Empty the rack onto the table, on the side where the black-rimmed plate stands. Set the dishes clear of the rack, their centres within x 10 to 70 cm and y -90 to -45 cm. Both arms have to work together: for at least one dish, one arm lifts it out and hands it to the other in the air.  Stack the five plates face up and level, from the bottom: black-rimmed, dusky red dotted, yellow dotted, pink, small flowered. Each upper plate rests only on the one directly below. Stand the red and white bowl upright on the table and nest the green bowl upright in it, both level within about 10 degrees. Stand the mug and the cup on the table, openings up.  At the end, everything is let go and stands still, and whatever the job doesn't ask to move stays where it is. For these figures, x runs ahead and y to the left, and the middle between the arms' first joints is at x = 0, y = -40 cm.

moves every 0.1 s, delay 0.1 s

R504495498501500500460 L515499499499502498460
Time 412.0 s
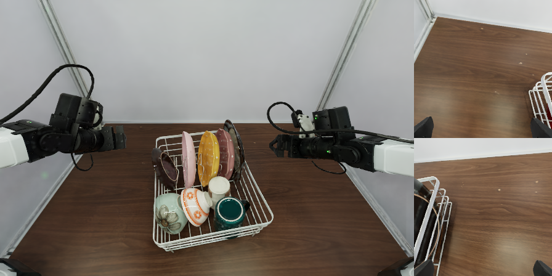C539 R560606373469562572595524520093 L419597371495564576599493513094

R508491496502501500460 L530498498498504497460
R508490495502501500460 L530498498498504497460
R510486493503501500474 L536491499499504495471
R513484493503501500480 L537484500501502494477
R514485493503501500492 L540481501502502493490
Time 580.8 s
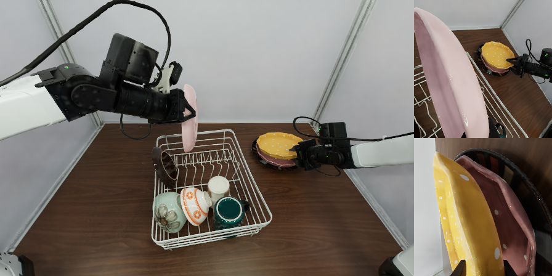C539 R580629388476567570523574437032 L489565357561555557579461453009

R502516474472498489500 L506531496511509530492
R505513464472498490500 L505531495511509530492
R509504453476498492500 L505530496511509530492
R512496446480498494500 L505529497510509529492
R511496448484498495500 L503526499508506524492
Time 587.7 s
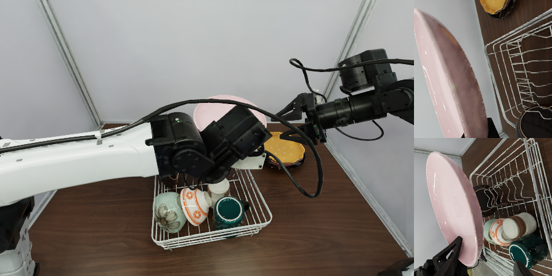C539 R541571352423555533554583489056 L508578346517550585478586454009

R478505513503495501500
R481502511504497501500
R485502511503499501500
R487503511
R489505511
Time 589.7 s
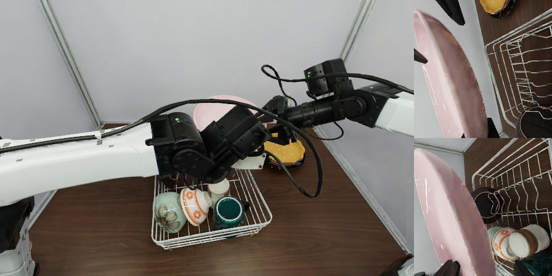C539 R529577359421553531554584494056 L508578346517550585478586454009

R500501499500500500460
R500501499500500500460
R500501499500500500460
R500501499499500500481
R499499498499499501488
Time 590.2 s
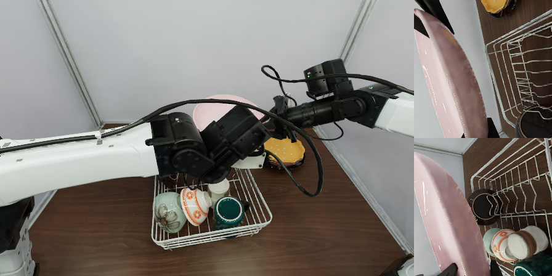C539 R529577359422554532555583494011 L507578346517549585479586454009

R499498497498499501491
R499498497498499502491
R499498497498499501491
R499498497
R499498497
R499498497
R499498497
R499498498
R499498498
R499498498
R499498498
R498498498
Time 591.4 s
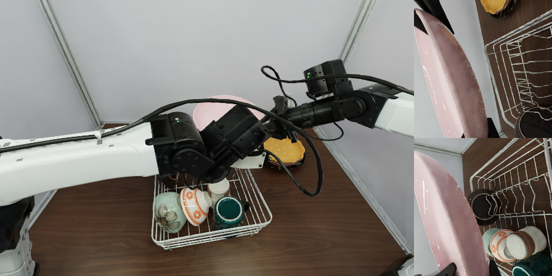C539 R529578359422554532556583495010 L508578346517550585479586454009

R498497498
R498497498
R498497498
R498497498
R498498498
R498497498 L500499499500501500540
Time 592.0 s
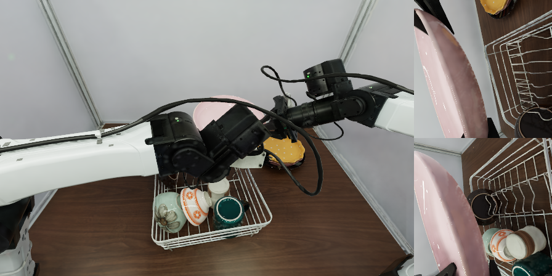C539 R529578359422555532556583494010 L508578347517550585480586453009

R498496498500499502491 L500500499500501500540
R498494499503499502491 L498496491500500500540
R501492508509501500491 L495493483499499498509
R504494512511503498491 L491487472499498498505
R505494513512503497491 L486480464498497498500
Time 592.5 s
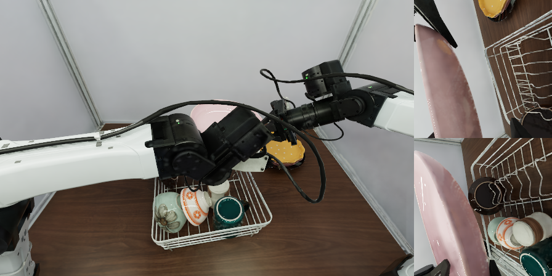C539 R527577355418553523551585487010 L509578344520550584475586455054

R505495514513503496491 L475475465494494494500
R506495515514503496491 L467471468489492490500
R508497517513505496491 L458478479483489488500
R511499519513507495491 L456485485478489486500
R514502521512509495491 L457493489475488486500
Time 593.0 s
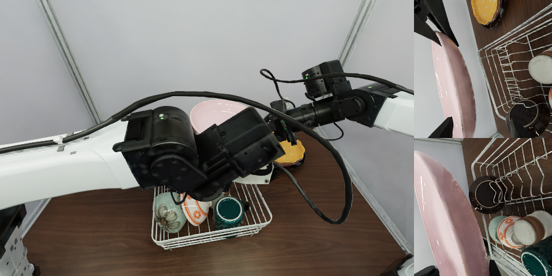C539 R527577355418553523551585486010 L506572331522556580479583448054

R518505522511511495491 L459500491473487486500
R521509524510513495491 L461502495473485485500
R524513524509515494491 L463504496473484485500
R528516525508516493491 L465503496473483485500
R530516526508517493491 L466503496474482485500
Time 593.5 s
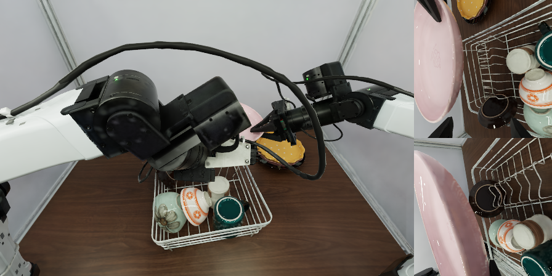C539 R528579357419553526550585484010 L496572329524572565497567426054

R532515527508518493491 L469504498474481485500
R533516527507519493491 L471504499475480484500
R534517527507520493491 L473504502475479484500
R535517527507520493491 L474505504476479484500
R536518527507520493491 L476509507476478485500
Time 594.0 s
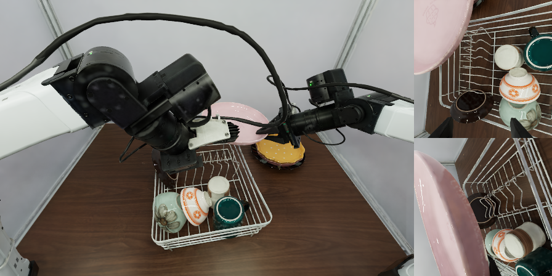C539 R534584361424556534549583474010 L489573332526582550521546414054

R537517528507520492491 L477512510477478485500
R537517528507520492491 L479513514477478484500
R538517527507520492491 L481513517478478483500
R538518526507520492491 L484510522480477481500
R539519525507521492491 L486509525482477480500
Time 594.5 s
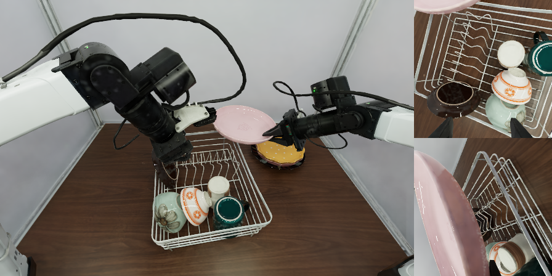C539 R541590366431559542546581464010 L482578340529588537546522414054

R539517525507521491491 L485510529483477479500
R539516525507521491491 L484511532484477479500
R534510522508517492491 L489505521488483483500
R534511521507516492491 L489504521489484483500
R535514520506516491491 L488505522489484482500
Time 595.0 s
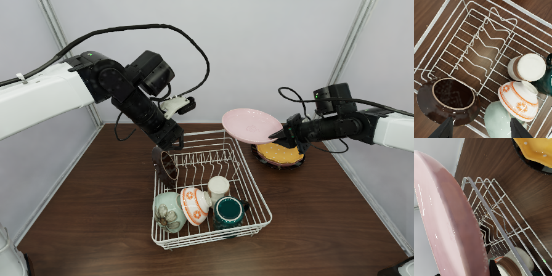C539 R547595370438561550542579455010 L476584353536588532567500426054

R533513519506515491491 L488506518489486484500
R535517519506516490491 L480508523488483483500
R536519519505517490491 L479508524489483482500
R535519518505516490491 L483508518489486483500
R537520519505517490491 L478508520489485483500
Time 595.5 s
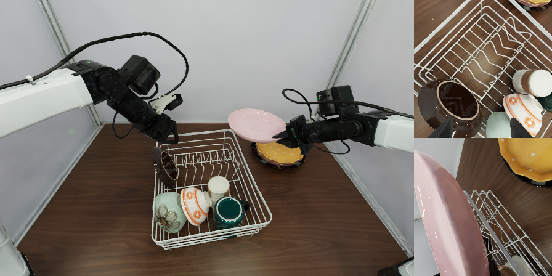C539 R552597373444562554538578450009 L470589363543585530577484438054

R538520520504517490491 L477507519488484481500
R535520519504516490491 L481506513489487483500
R537522519504517490491 L475508512487485481500
R539525519503518490491 L474507509487485480500
R542527519502519489491 L471510505484484477500
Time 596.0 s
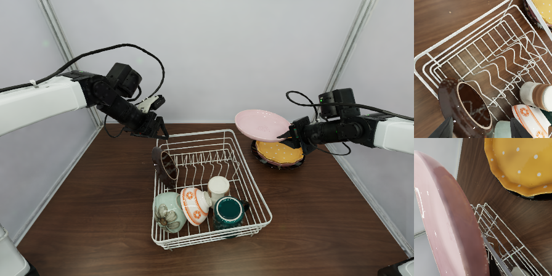C539 R557600375450564559533577445009 L460595371550581530582467453054

R545528521502520489491 L467509503482483476500
R545527520502520489491 L472505496482485475500
R545527519502520489491 L477501490481486475500
R545527518502521489491 L483497482480488475500
R545526518502521489491 L486494477478489474500
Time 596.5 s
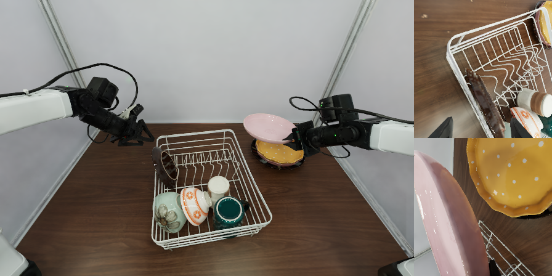C539 R565606379460567562525574437009 L447602374561575526579444476054

R544529516502520489491 L491492472478490475500
R542529514502518489491 L494490471478492477500
R538528512502515488491 L498489473480493480500
R533525509503512488491 L504491478483495483500
R529522508504510489491 L507496479485496486500
